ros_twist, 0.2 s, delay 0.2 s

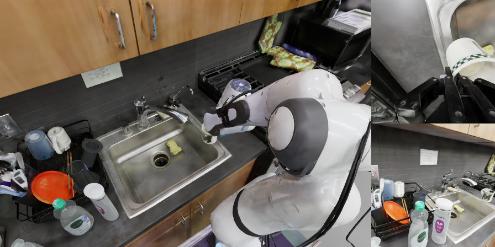R 391 -215 241, 30 -8 -95, 27 96 0, 8. Camera -93 278 972, 58 -37 -72, -54 -84 0

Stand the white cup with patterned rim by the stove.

twist: {linear: {x: 0.007, y: -0.145, z: 0.009}, angular: {x: -0.01, y: 0.00, z: -0.07}}
gripper: {position: 0.000}
